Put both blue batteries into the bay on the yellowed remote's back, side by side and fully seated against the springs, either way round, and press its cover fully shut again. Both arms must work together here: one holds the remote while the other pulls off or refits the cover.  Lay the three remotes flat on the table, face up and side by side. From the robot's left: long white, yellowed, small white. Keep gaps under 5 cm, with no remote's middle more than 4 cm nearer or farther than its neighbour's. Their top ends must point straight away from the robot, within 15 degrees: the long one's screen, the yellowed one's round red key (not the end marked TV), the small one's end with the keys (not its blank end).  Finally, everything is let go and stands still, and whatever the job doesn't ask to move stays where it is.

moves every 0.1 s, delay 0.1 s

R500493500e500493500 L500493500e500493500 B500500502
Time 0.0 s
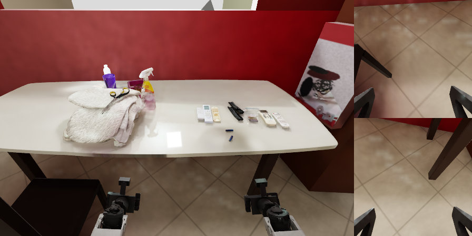C535 R586693360509562578599486500089e576659209 L438692361492563578599513500089e448659210 E500536

R501485500e501486500 L503486501e501486501
R502479500e501480500 L503480501e501480501
R502478500e500478500 L503478501e500478501
R501477500e500478500 L503478501e500478501
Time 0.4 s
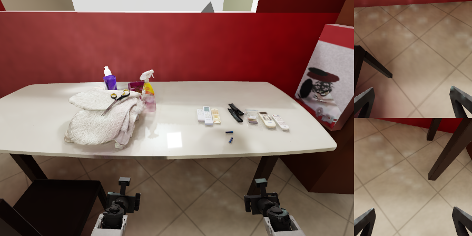C535 R588689363509562578599486500089e578656212 L440688365493563578599513499089e449656214 E500536

R500477500e500478500 L502477501e500478501
R501477500e501478500 L502477501e501478501
R501478500e501478500 L502478501e501478501
R501478500e501478500 L503478501e500478501
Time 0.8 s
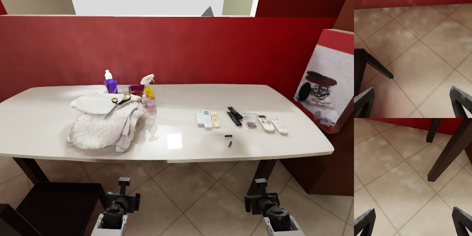C535 R590690362509562578599486500089e580657211 L442690363492563577599513500089e452657213 E500536

R501477500e500478500 L503478501e500478501
R501477500e500478500 L502477501e500478501
R501477500e500478500 L502478501e501478501
R502477500e500478500 L502478501e501478501
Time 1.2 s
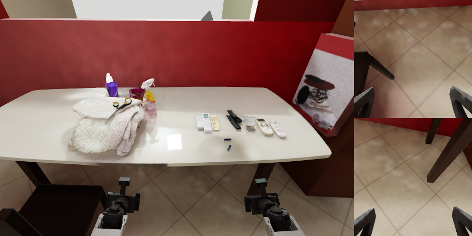C535 R590688363508562578599486500089e581654212 L442687364492563577599513500089e452655214 E500536

R502477500e501478500 L502478501e500478501
R500478500e500478500 L502477501e500478501
R500477501e500478500 L503477501e500478501
R500477500e500478500 L503478501e501478501
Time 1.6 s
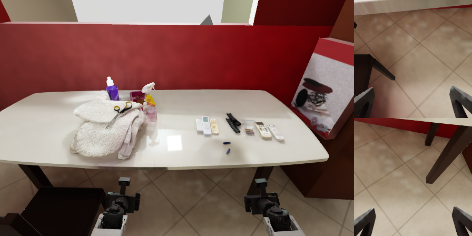C536 R586691360509562578599486499089e575658209 L438691362493563578599513499089e447658212 E500536

R501478500e501478500 L502477501e501478501
R501478500e501478500 L502478501e500478500
R501477500e500478500 L502477501e500478501
R501477500e500478500 L502477501e500478501
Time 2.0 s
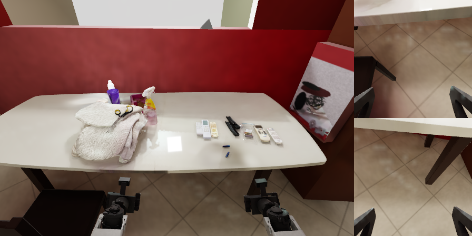C535 R589687362509562578599486500089e578653212 L441686364493563578599513499089e450654214 E500536

R501478500e500478500 L503478501e501478501
R501477500e500477500 L503477501e501478501
R500477500e500477500 L502477501e501478501
R500478500e500478500 L502477501e500478501
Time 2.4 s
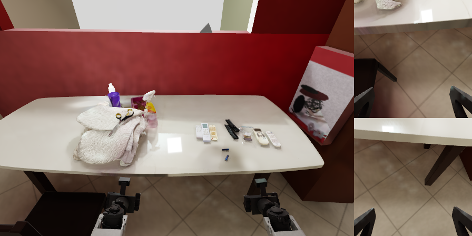C535 R588689363509562578599486500089e578656212 L440688364492563577599513500089e450656214 E500536

R501477500e500478500 L503478501e500478501
R501478500e501478500 L503478501e500478501
R500477500e501478500 L502477501e500478501
R501477500e500478500 L502477501e500478501
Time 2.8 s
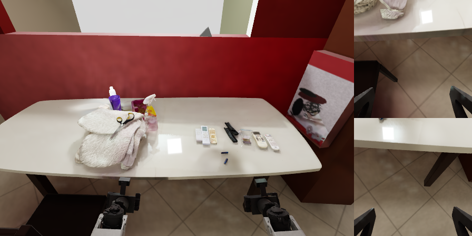C535 R591690364508562578599486501089e582657213 L444689365492563577599513500089e454657214 E500536

R501483500e500483500 L502483501e501483501
R501490501e500490500 L502490501e501490500
R501496501e500495500 L503496501e501495501
R500498500e500497500 L503498501e500497501
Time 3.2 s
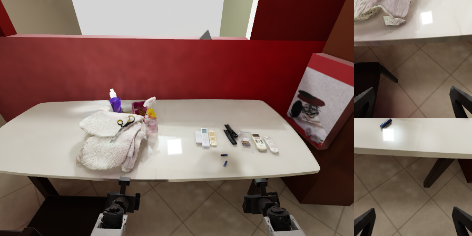C535 R589688364508562578599486501089e581656213 L441688365492563578599513500089e451656214 E500536

R500498500e500497500 L502499501e500497501
Re500497500 Le500497500
L501498501
L501498500
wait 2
R497499495498493499500 L507499498498508502500
R495499491496485497500 L514499497496515504500
R499496490496482495500 L512496497495518506500
R503497489495483494500 L505493499495517507500
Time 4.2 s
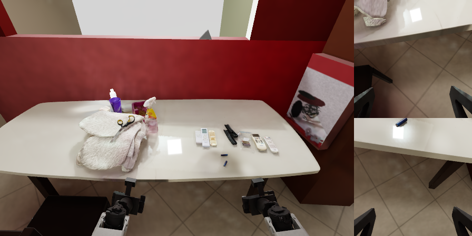C535 R585688363498564577598486515089e588654213 L449689363503566575598513484089e444655214 E500536

R502496491495483494500 L505491501496517506500
R498493494496482495500 L506490501496517506500
R498492494496483495500 L508494498495518506500
R500492495496483495500 L507496497495518506500
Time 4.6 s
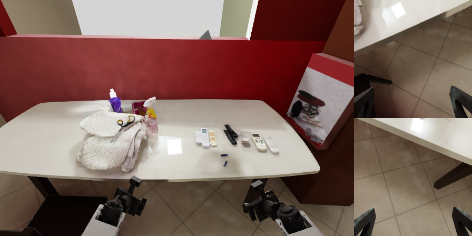C535 R584688358485570570591483537089e605650212 L452688362515571569591517463089e430651217 E500536

R500491496497483495500 L504495499496517507500
R500492495497483495500 L505493501497517507500
R500493494496482495500 L508494500496518506500
R500494494496482495500 L507494501496517506500
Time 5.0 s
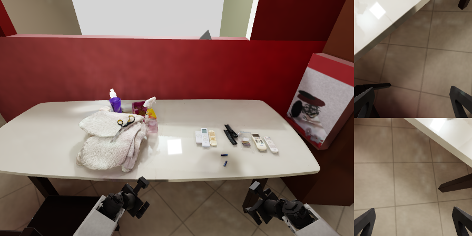C535 R581687354471576558576482562089e622642217 L460687359528578556575519436089e414644225 E500536

R501493496497483495500 L505493502497517506500
R501492497498483495500 L506492502497517506500
R500493496497482495500 L507493501497517506500
R500493495497482495500 L507493502497517506500
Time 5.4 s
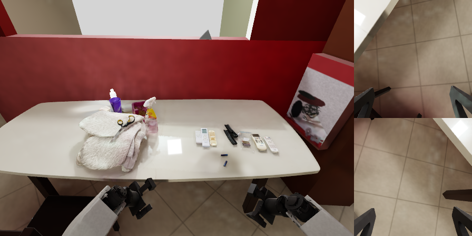C535 R579685351463580546559482579089e633635222 L465687358535583543557518420089e405638234 E500536

R500492497498483495500 L508492502498518506500
R499492497499483495500 L508492503499518507500
R498493496499483495500 L509492503499517507500
R498493495499482495500 L509492502499517506500
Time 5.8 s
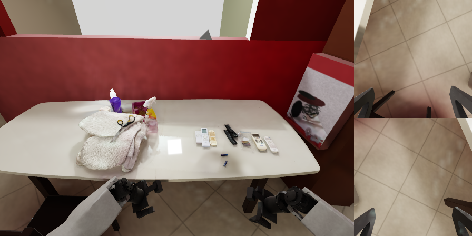C535 R576684346457585530533484593089e640627230 L471686356538588527529517406089e400631245 E500536

R498492496499482495500 L511492502500518506500
R497491497499483495500 L510493502500518506500
R496491497500483495500 L513493502500517506500
R496492496500482495500 L516493502501517506500
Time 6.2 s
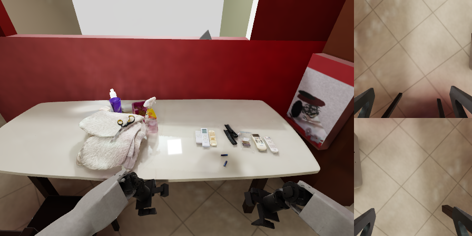C535 R575683343457588518510485598089e643623235 L475686354537592517505516401089e399627253 E500536

R497493495501482494500 L516493502502518506500
R497492496501483494500 L517493501501519506500
R496492495501483495500 L517493500502518506500
R495492495502482495500 L517492501503518506500
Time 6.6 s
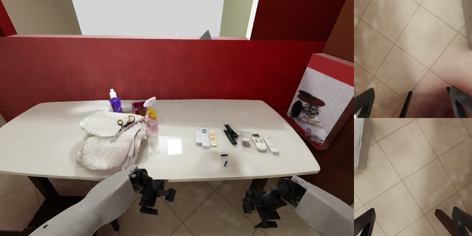C535 R573682339462592505481486597089e645619241 L481685353530595507475515404089e401624261 E500536

R495493495502482495500 L517493499502518506500
R495494494502482495500 L517493499502518505500
R495493495503482495500 L517493500504518505500
R495493494503482495500 L515494500504518506500
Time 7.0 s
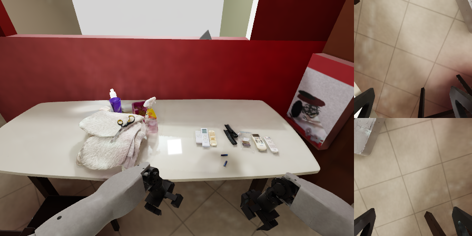C535 R571681336468595498455487588089e645618245 L487684351523597503450515415089e404622267 E500536

R495493494503482495500 L515495499504518506500
R495493495503482495500 L517494499505518505500
R494493494503482495500 L517494499505518504500
R494494494504482495500 L517494498505518505500
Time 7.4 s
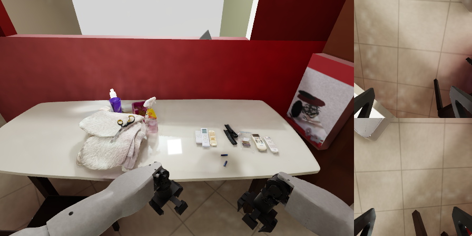C535 R569680333476597494433488573089e645616248 L492684350516599503428514431089e407620272 E500536

R494494494504482496500 L516494498505518505500
R494494493503482496500 L518493498505519505500
R495494494504482495500 L517493499505519505500
R494494494504482495500 L517494499505518505500
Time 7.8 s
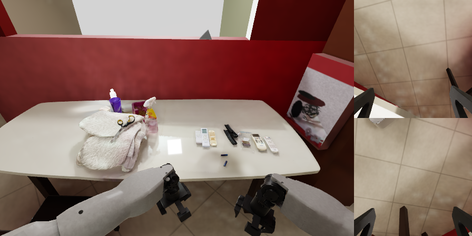C535 R567679329484599494416490553089e645615250 L498683349509599506412511454089e410619276 E500536

R494494493504482495500 L518494499505518504500
R494494494504483495500 L517494498505518505500
R496495497502490497500e503491507 L512495499504511503500
R496495498502491498500e503491507 L511495500503510502500
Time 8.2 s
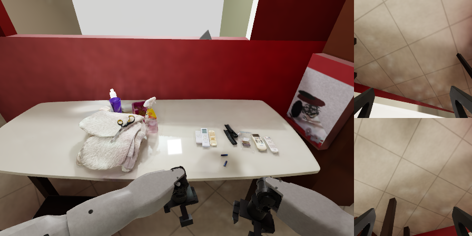C535 R564678326492600495405494532089e644614252 L504682348504599511403507477089e413618280 E500536

R498493499503489497500 L510496499503511503500
R499493499503489497500 L510496499504511503500
R499495500502493499500 L509496499502507501500
R499498497501494498500 L509496499502506501500
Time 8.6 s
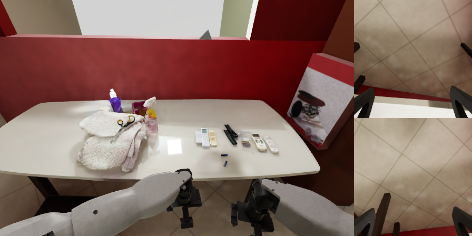C535 R563677325496600498402496519089e645613254 L506682347502599514401503490089e414617282 E500536

R499498497501492497500 L508496499502508502500
R497497496502491497500e503491507 L509497499503510502500
R496496498502491498500e503490507 L511496499503510502500
R498494501502494499500 L507496499502506501500
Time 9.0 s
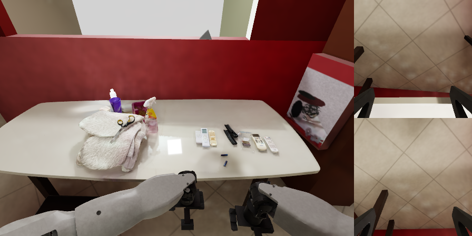C535 R562678323500600498400500508089e645612254 L509681347501599517400501501089e415616283 E500536

R502494504 L504496500
R502497502 L501497501
R501498501 L500498501
R500498501 L501498501
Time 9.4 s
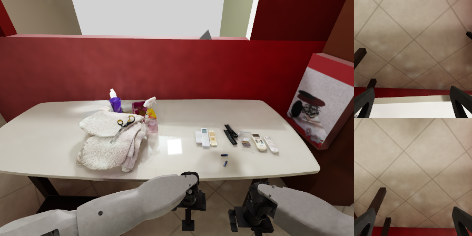C535 R562677323500600500400500505089e646610256 L510681346501598518400500505089e416616283 E500536

R500498501 L501498500
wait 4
B505499500
B510497500
B514496500
B517495500
B519494500
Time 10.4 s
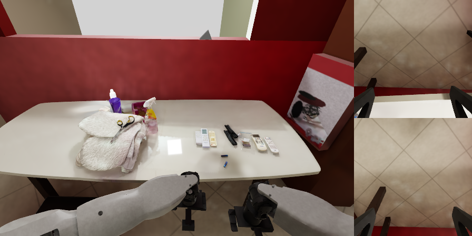C536 R560678323500600500400500505089e643612255 L508682346501598518400500505089e414617283 E500536

B519494500
B519494500
B519494500
B519494500
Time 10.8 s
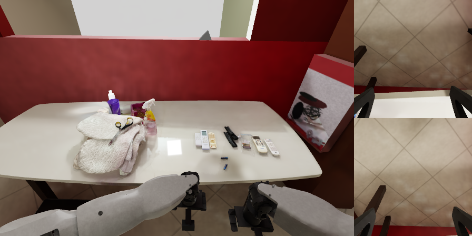C536 R561678320500600500400500506089e644611251 L510682344501598518400500506089e414617282 E500536

B519494500
B519494500
B519495500
B519495500
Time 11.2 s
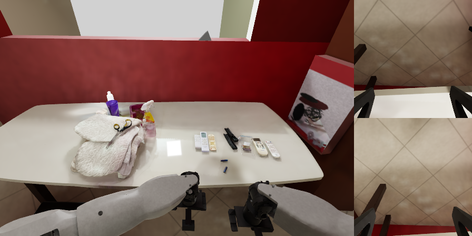C535 R558675322500600500400500505089e641609253 L506680345501598518400500506089e411615283 E500536

B519495500
B519494500
B519494500
B519494500
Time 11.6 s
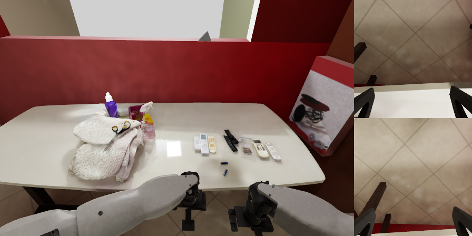C536 R563676321500600500400500505089e646610253 L512681345501598518400500505089e417616282 E500536

B519494500
B519494500
B519494500
B519494500
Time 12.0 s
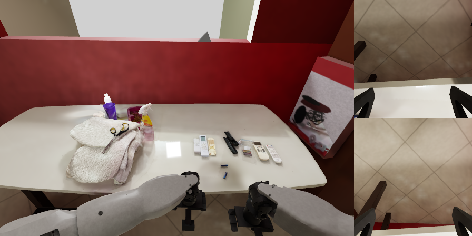C535 R561675322500600500400500504089e645609255 L509680345501598518400500504089e415615282 E500536

B519494500
B519494500
B519494500
B519494500
